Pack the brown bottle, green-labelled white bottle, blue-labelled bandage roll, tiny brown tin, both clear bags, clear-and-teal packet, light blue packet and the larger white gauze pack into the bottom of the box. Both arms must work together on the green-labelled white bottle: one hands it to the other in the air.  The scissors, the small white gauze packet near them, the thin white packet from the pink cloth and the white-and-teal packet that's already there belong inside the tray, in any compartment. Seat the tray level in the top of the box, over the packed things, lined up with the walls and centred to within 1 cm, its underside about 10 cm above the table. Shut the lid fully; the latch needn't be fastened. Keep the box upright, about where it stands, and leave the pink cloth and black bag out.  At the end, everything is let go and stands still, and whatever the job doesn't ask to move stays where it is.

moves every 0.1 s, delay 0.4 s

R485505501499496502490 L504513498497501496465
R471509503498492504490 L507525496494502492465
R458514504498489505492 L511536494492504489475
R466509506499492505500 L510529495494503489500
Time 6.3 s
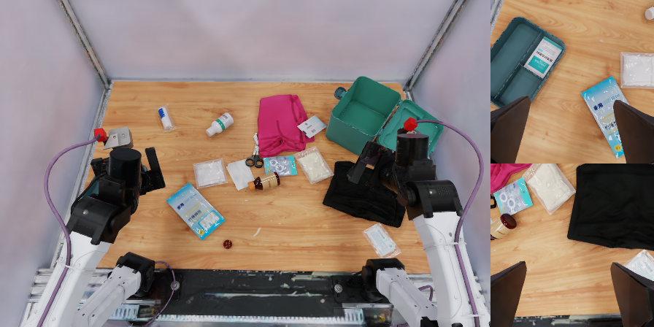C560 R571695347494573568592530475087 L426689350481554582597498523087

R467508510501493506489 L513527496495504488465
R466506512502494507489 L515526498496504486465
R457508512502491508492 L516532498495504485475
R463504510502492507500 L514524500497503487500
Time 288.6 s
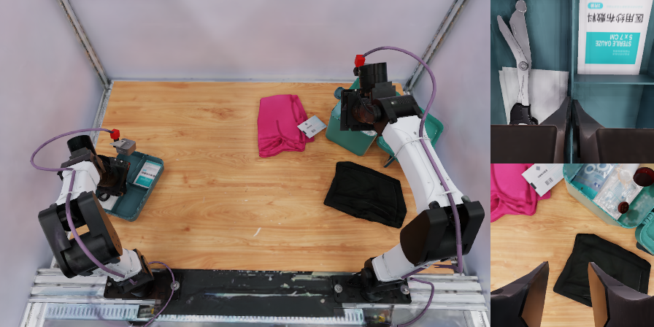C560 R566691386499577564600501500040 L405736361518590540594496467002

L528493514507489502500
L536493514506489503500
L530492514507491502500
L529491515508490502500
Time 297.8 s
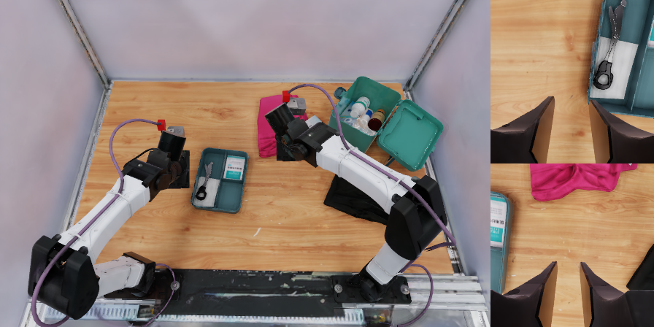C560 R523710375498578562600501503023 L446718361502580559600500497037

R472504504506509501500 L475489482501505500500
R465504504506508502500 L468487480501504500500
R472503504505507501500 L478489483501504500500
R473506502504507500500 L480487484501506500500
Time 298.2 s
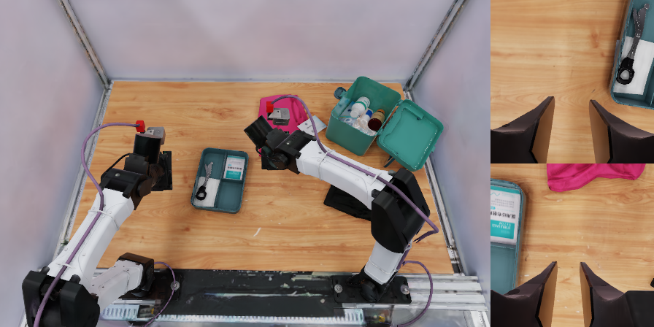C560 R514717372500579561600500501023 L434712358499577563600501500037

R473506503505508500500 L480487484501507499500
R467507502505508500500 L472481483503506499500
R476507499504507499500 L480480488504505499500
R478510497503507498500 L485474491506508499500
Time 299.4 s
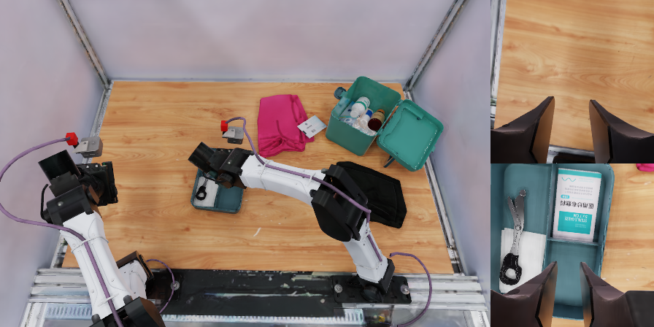C560 R482729367500577564600504496023 L404701345492573568599501510037

R498502502503505496500 L507489504504505499500
R499501503503505496500 L507489504504505499500
R500501503503505496500 L507489504504505499500
R501501503503505496500 L507489504504505499500
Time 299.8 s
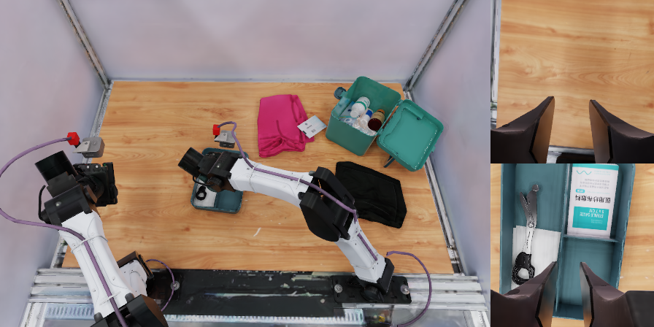C560 R477731367500577564600505494023 L405701345495573568600501506037

R501501502503505496500 L507489504504505499500
R503499503503504495500 L507489504504505499500
R505498503504504495500 L506489504504504499500
R508497504504504495500 L505490504503504499500
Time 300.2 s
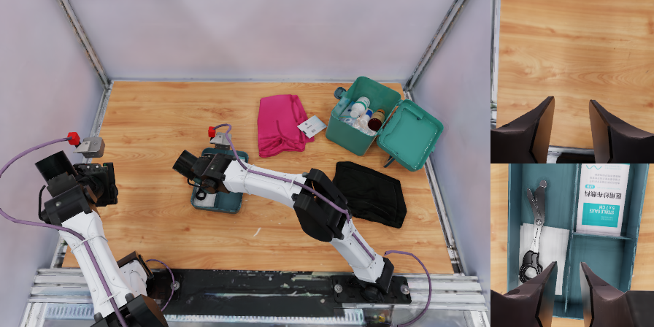C560 R474732367501577564600505493023 L405701345496573568600501505037

R509497504504504496500 L504490504503503500500
R509497505503504496500 L504490504503503500500
R509497504503504496500 L504491503503503500500
R509497504503504496500 L503491503503502500500
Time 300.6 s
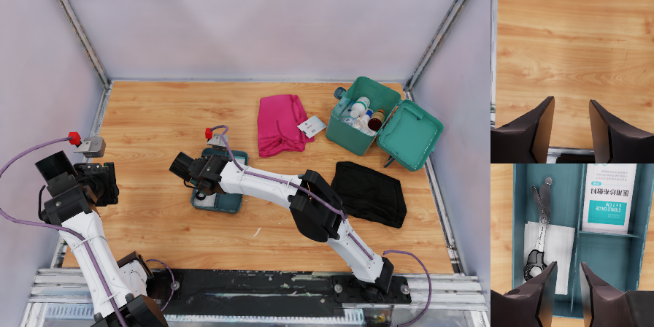C560 R472733366501577564600505493023 L406701345497573569600500504037

R509497504503504496500 L503491503503502500500
R509497505503504496500 L503491503503502500500
R509497505503504496500 L503491503503502500500
R507497504503503496500 L503491503503502500500
R506498504503503497500 L503492503503502500500
R505498504503503497500 L503494502
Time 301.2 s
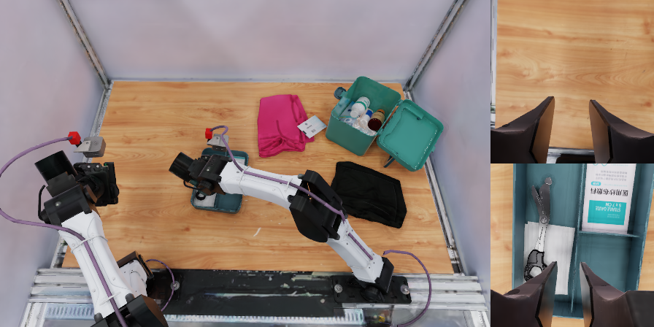C560 R472733366502576564600505492023 L406700345498572569600500503037

R505498504502503497500 L502497501
R505499503502502497500 L501498500
R504499503502502497500 L501498500
R505499503502502497500
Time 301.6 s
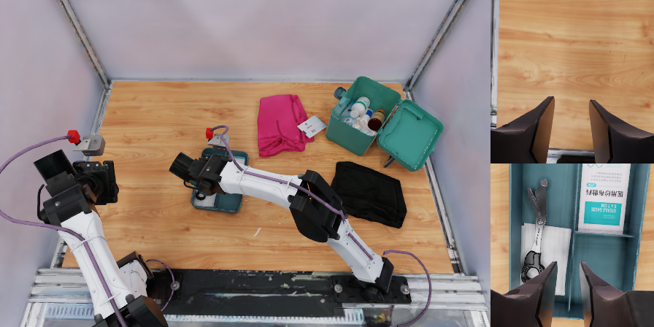C560 R473733366503576565600503491023 L406699346498571570600500503037

R505499503502502497500
R505499503502502497500
R505499503502502497500
R505499503502502497500
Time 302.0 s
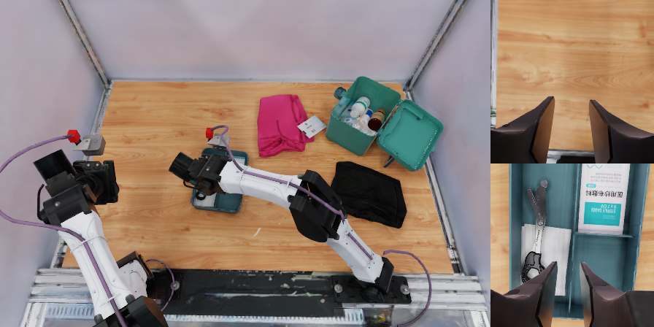C560 R473732366503576565600503491023 L407698346499571571600500502037

R504499503502502498500
R503499502
R502499501
hold
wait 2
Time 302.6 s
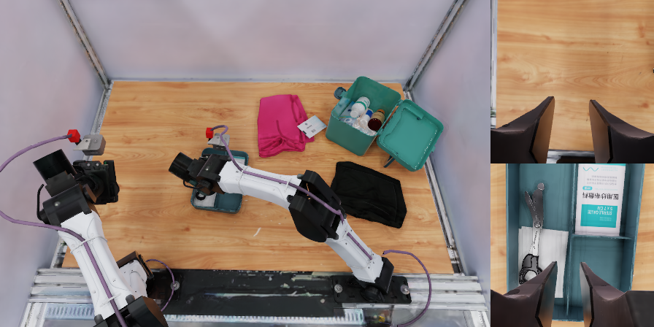C560 R474732367505575566599502490023 L407698346499571571600500501037

R500510501500502500500
R500521502500504500500
R499529502500503500500
R499534502
R498525502
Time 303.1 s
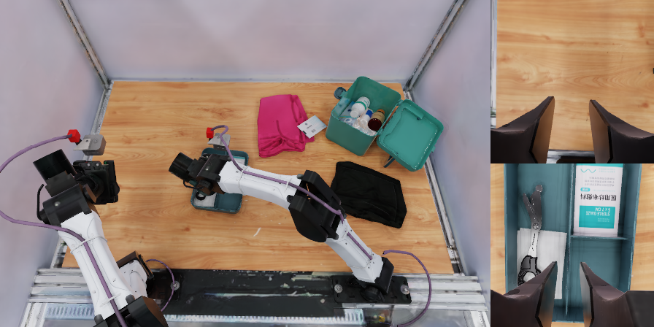C560 R474732367506575566599501489023 L407698346499571571600500501037

R500522501
R499520502
R500518501
R501519501
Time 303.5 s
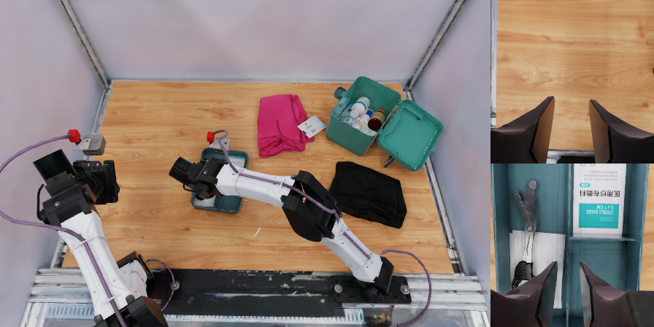C560 R474740367509575566599500487023 L407698346499571571600500501037

R501519501
R502519500
R502516500
R503514500
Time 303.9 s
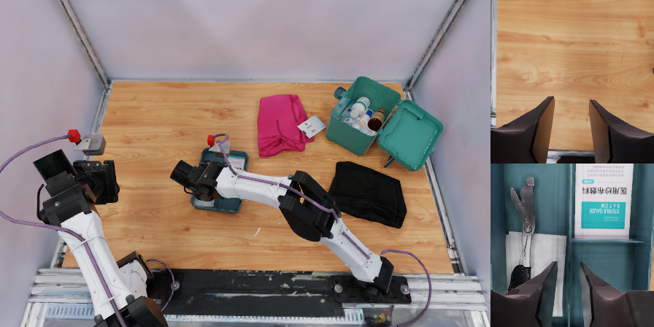C560 R474742368508575566599501487023 L407698346499571571600500501037

R503510500
R503510500
R503507499
R504504499
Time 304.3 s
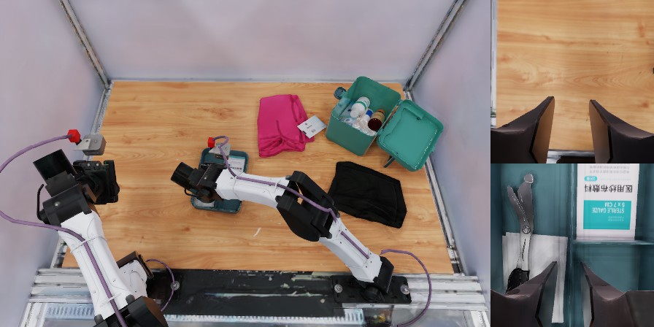C560 R473745368508574566599502487023 L407698346499571571600500501037

R504502499
R504499499
R504499499
R504499499
R504499499500501499494
R504499499500501499494
R504499499499501499489
R502499499499500500491
R502499499500500500492
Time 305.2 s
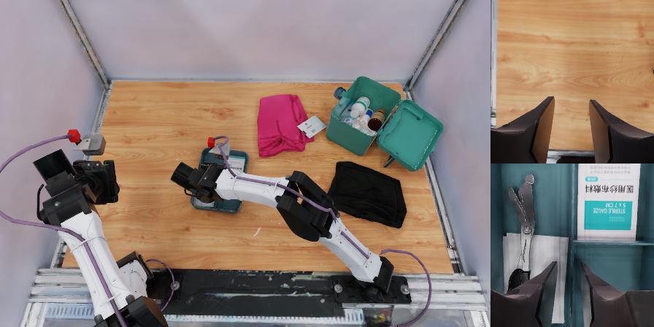C560 R473745368508574567599502486022 L407698346499571571600500501037

R501498500500500500494
R500498500500500500495
hold
hold
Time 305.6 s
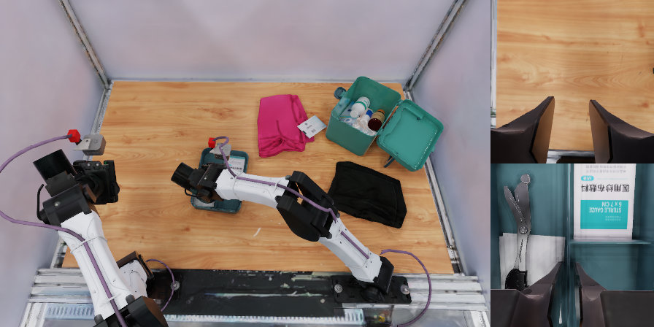C560 R474745368509574566599501486009 L407698346499571571600500501037

hold
hold
hold
hold
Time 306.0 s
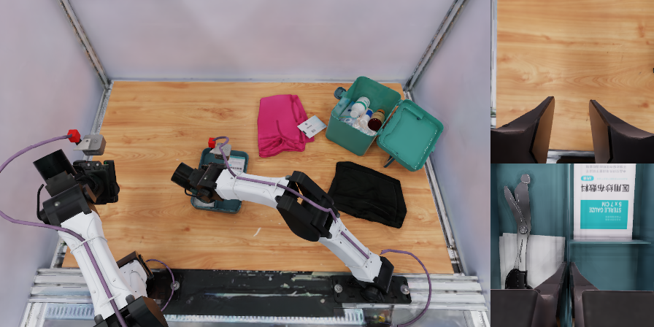C560 R474745368509574566599501486002 L407698346499571571600500501037

hold
hold
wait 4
R501478500500501502500
R502456500
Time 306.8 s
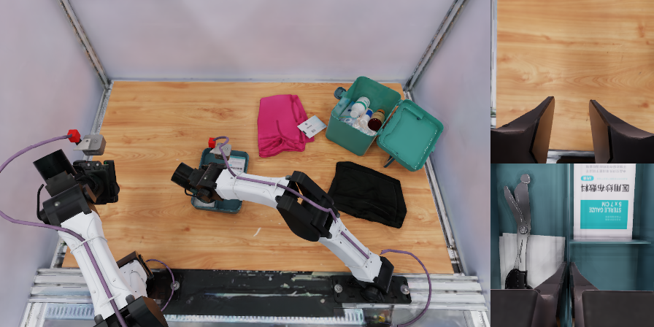C560 R474745367509574566599500486002 L407698346499571571600500501037

R507440501501503503500
R511428503502504505500
R523428504502505505500
R532429505501506504500
R541436508501506504500
R548444512500508503500
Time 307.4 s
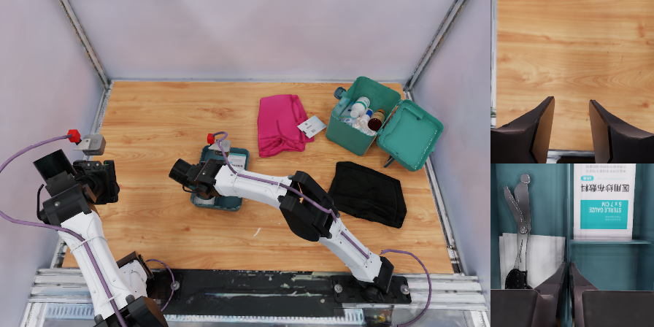C560 R475738367511575565599499485002 L407698346499571571600500501037

R552458512500507502500
R555472508498506500500
R551485504497505498500
R547490504497504498500
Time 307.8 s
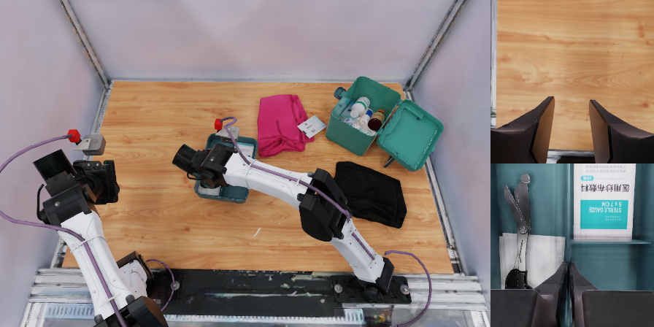C560 R482721368512575565598501481002 L407698346499571571600500501037

R546491505497503499500
R548491505497503499500
R534490504
R532488506499501502500
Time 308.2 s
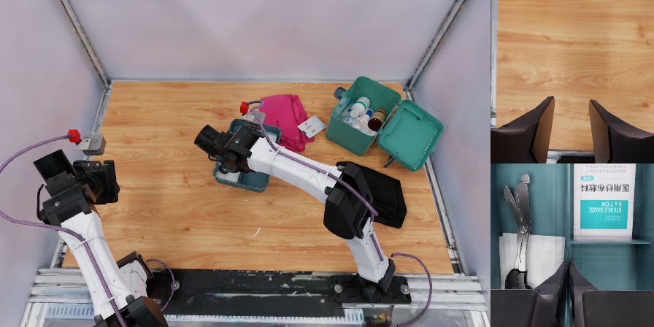C560 R497712372518575564596501472002 L407698346499571571600500501037

R533490506498501502500
R540493506497501501500
R544491510498502502500
R546490514499503502500
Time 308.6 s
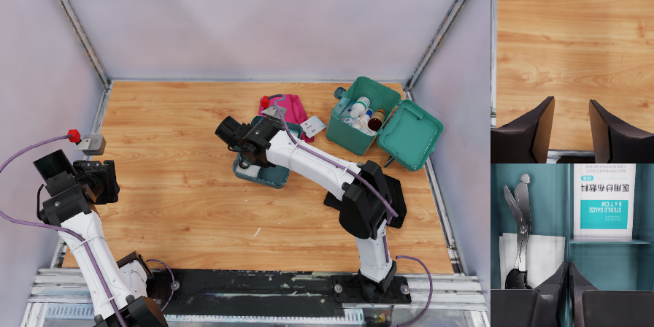C560 R512710374525575561594497466002 L407698346499571571600500501037

R542489514499502502500
R539491516499501502500
R538492516499501502500
R538494517500501502500
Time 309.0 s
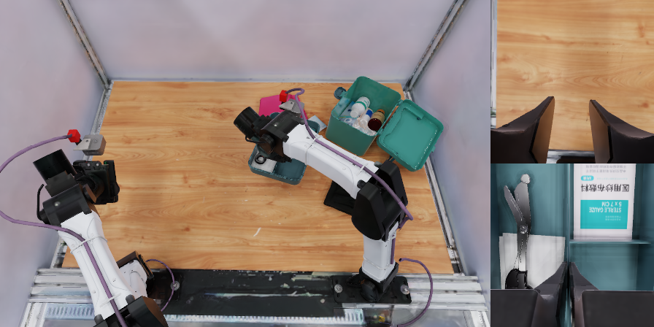C560 R524709376529577557592494462002 L407698346499571571600500501037

R538493519500501502500
R537492521501500502500
R536491523502500502500
R535489526503500503500
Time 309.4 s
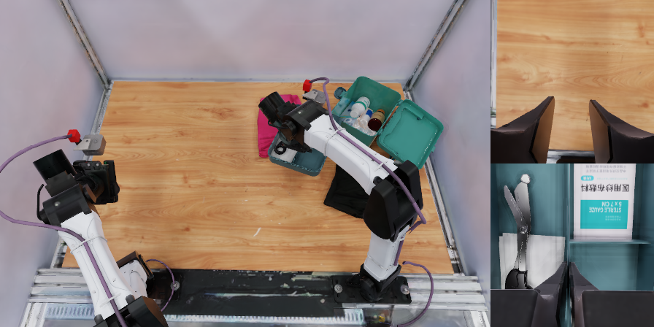C560 R538706381534577554590492456002 L407698346499571571600500501037

R533487529504500503500
R532485532504500503500
R518485527505499504500
R517487531505499503500
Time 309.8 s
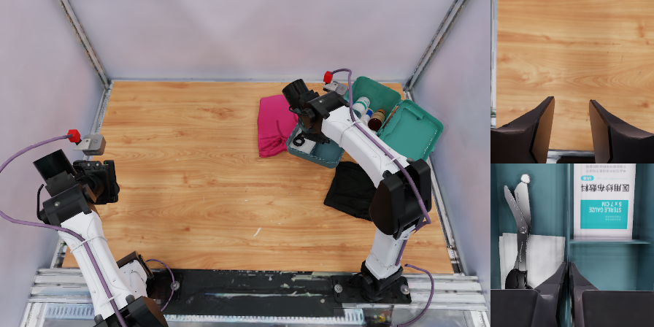C560 R553705387539577550586489451002 L407698346499571571600500501037

R519494532503499503500
R525497536502500502500
R521499529502499502500
R524496529503500502500
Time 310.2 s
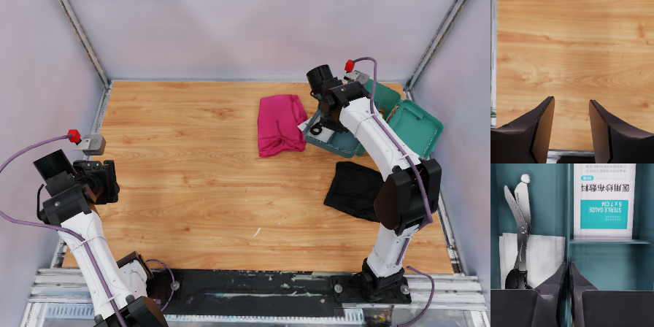C560 R564700393541576550584490446002 L407698346499571571600500501037

R523494530503499502500
R526490537505500502500
R520495530503499502500
R523498526502500502500
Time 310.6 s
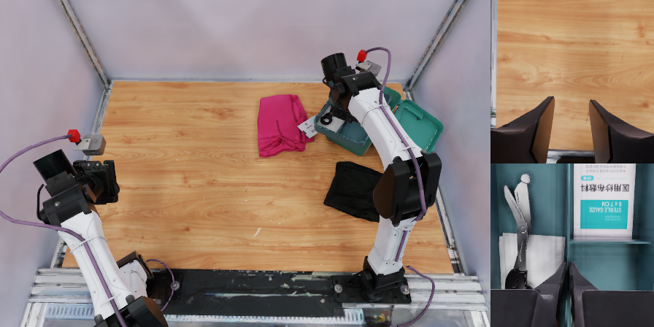C560 R572700399543576548582490443002 L407698346499571571600500501037

R520499524501499502500
R520497525501499502500
R519498524
R514500518500499502500
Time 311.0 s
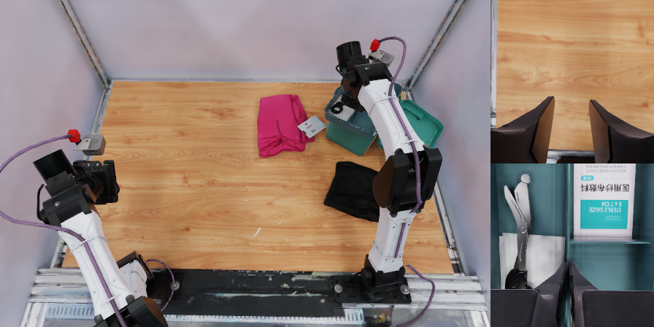C560 R581698407546575548579491439002 L407698346499571571600500501037

R509505513498498502500
R504508511497497502500
R502511509496497502500
R503512509496497502500
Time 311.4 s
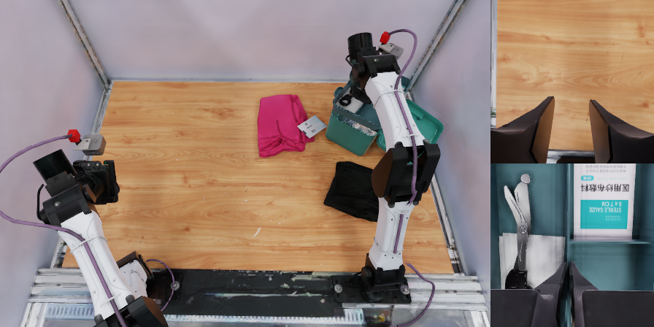C560 R587697413547574547577491437002 L407698346499571571600500501037

R504511508496498503500
R505510508496498503500
R505509508497498503500
R504508507497498503500
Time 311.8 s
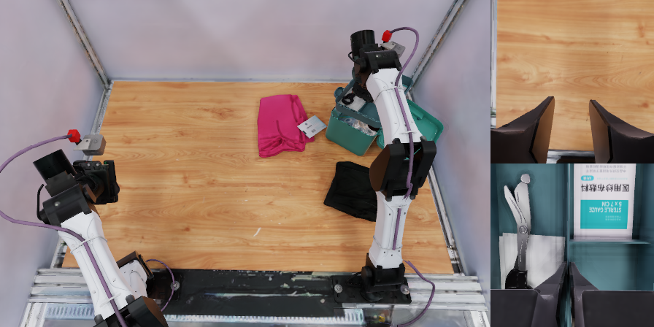C560 R588699414547576545577489438002 L407698346499571571600500501037

R501506505498497503500
R500504505500497503500
R499503504500497502500
R500502505501497502500
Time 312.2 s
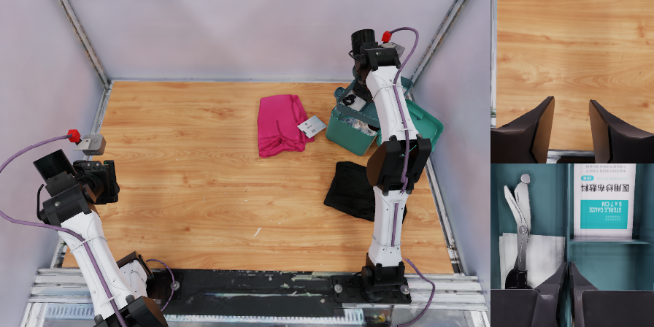C560 R590701416547578541577486437002 L407698346499571571600500501037

R500502505501497502500
R500502505501497502500
R500502505501497502500
R500502505501497502500
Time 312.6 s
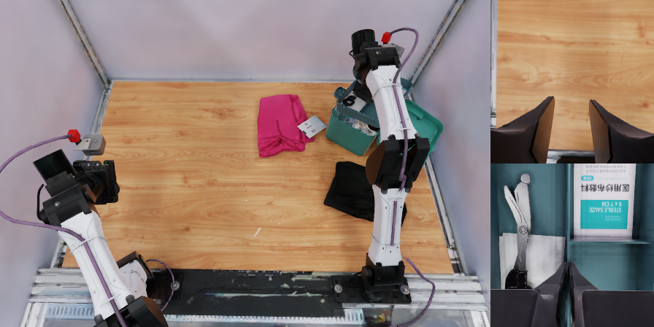C560 R590702416547579540577485438002 L407698346499571571600500501037

R500502505501498502500
R500502505502498502500
R500502505502499502500
R500502505502499502500
R500499506502499502500
R500499506502499502500
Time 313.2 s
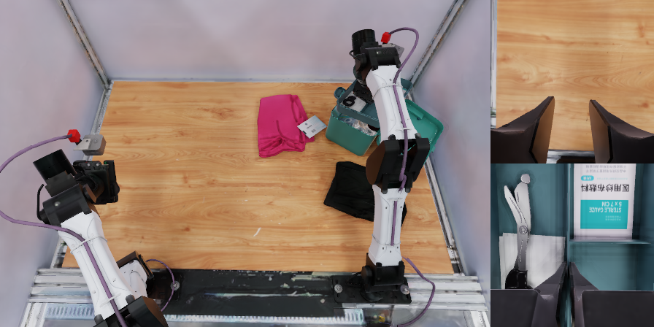C560 R590702416547579540578485439002 L407698346499571571600500501037

R500499506502499502500
R500499506502499502500
R500500505502499502500
R500501505
R500501504
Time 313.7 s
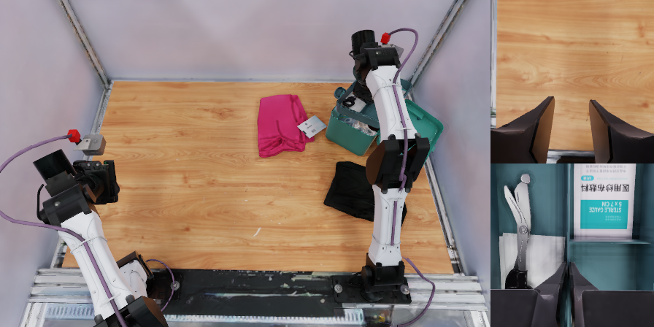C560 R590702416547579539578485439002 L407698346499571571600500501037

R500501504
R500501504
R500501504
R500501504
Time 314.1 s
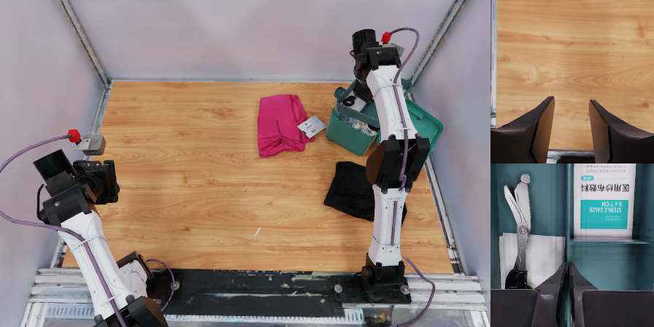C560 R590702416546579540578486439002 L407698346499571571600500501037

R500501504
R500501504
R499501504
R499501504
R500501503
R500501502
R500501502
R500501503
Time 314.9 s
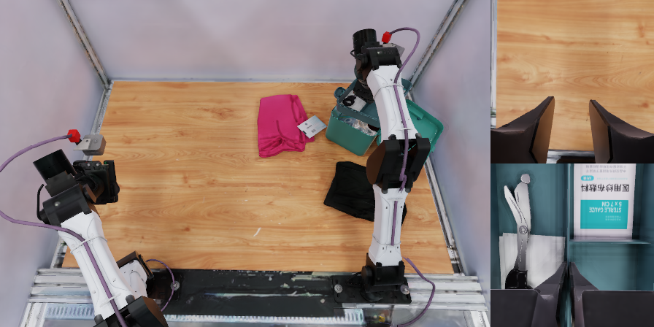C560 R590702416545580540578486439002 L407698346499571571600500501037

R500501502
R500501502
R500501502
R500501502
R500510503
R500519503
R500525502
R500517503504499501500
R499501507508499501500
R498502508507499501500
R495502511505500501500
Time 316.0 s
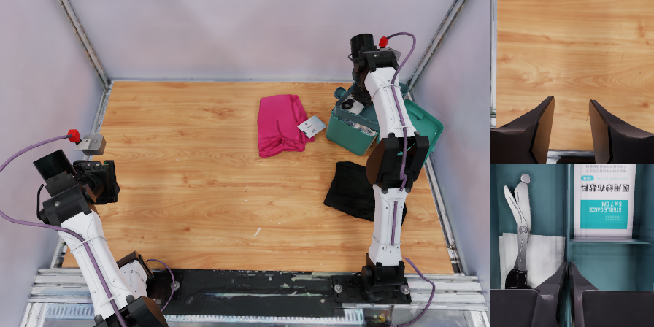C560 R590709416545581537578484440002 L407698346499571571600500501037

R493503513504500501500
R491503513
R491503516
R495504516
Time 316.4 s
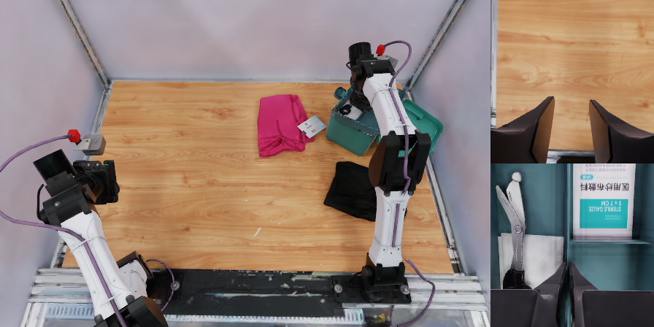C560 R590713417545580539578485440002 L407698346499571571600500501037

R498504513
R499506506504500502500
R499507502508500503500
R498510501513499504500
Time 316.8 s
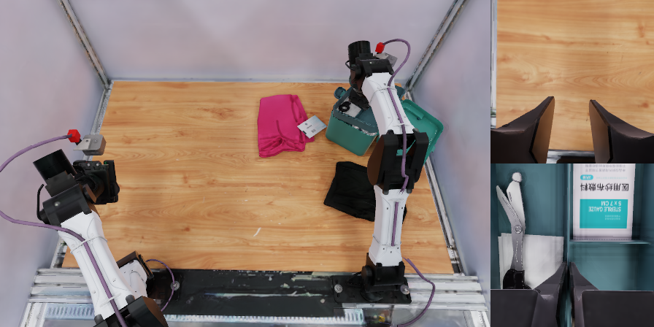C560 R590714420545579541578487439002 L407698346499571571600500501037

R497504501517499505500
R498501501515498504500
R499503502511499503500
R499505501507499502500
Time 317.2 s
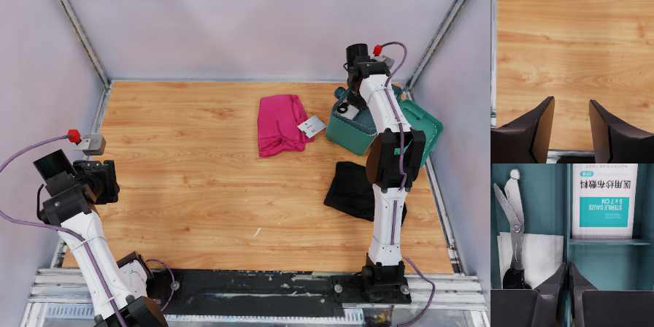C560 R590718421545579542578488439002 L407698346499571571600500501037

R499506500505499502500
R499507498503499501500
R500509496
R500510496
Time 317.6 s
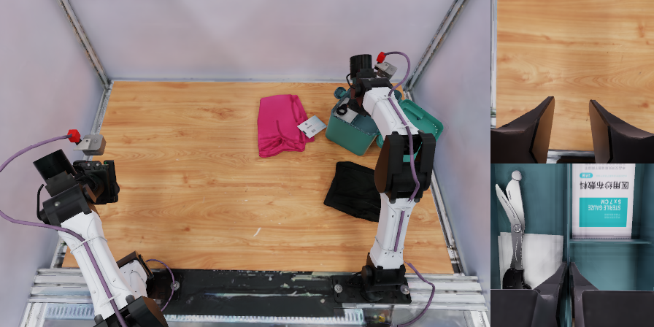C560 R590720421542575552579498439002 L407698346499571571600500501037

R500509496
R500509496
R500510496
R500509496
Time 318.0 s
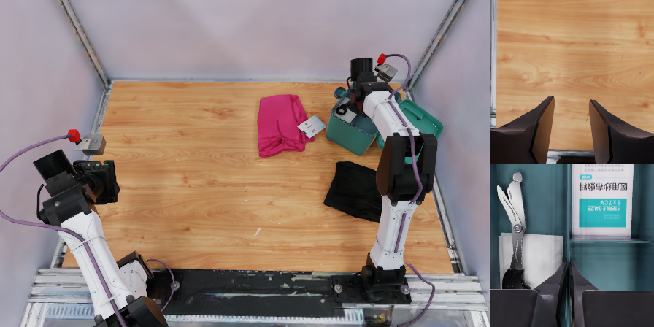C560 R590720421541572555579501439002 L407698346499571571600500501037

R500509496499500501525
R500509496499500501525
R500509496499500501521
R499508496
R498508496
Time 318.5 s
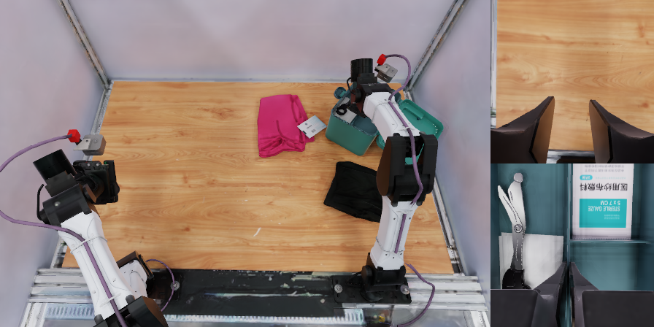C560 R590721421541572555579501439005 L407698346499571571600500501037

R498508496
R498508496
R498508496
R498508496
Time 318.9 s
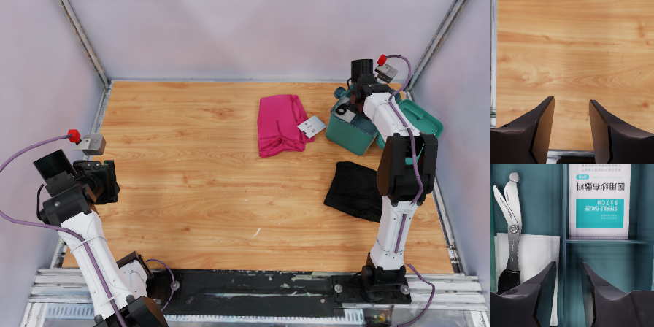C560 R590721421542572555579501439025 L407698346499571571600500501037

R498507496
R498507497497499501500
R498507496497499501500
R498507497497499501500
R498507497497499501500
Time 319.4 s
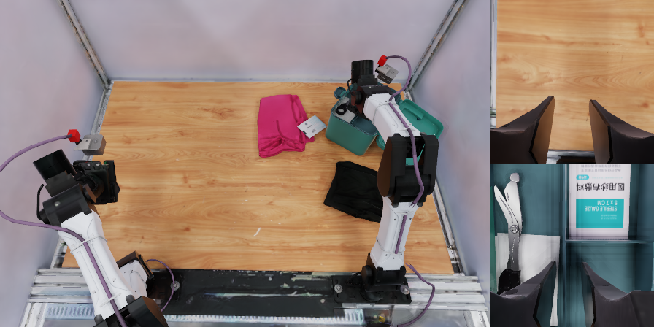C560 R590721421542571556579502439025 L407698346499571571600500501037

R498507497497499501500
R498507497497499501500
R498507496497499501500
R498507497497499501500
R499507497497500501500
R498507497497500501500
R498507497497499501500
R498507496497499501500
R498507497497499501500
R499507497497500501500
R499507497497500501500
R499507497497499501500
R498507497497499501500
R498507497497499501500
R499507497497500501500
R499507497497500501500
R499507497497500501500
R498507497497499501500
R498507497497499501500
R499507497497499501500
R499507497497500501500
R499507496497500501500
R498486496
R496465496
R489450496499501501500
R482438501503502501500
R472445501506504501513
R462453498507505501513
R456467498508507500524
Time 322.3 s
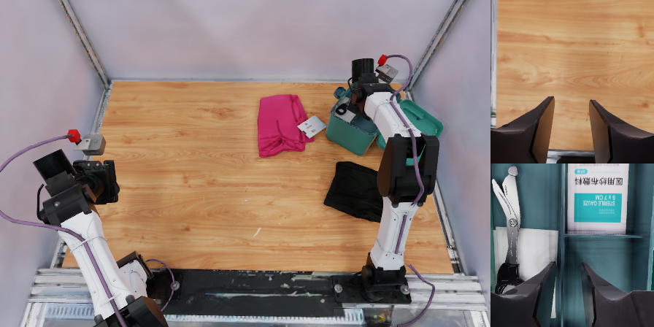C560 R589716420540574554580501440026 L407698346499571571600500501037

R456475499509509500516
R464479501510510499511
R466484504510512499515
R466488505510512499514
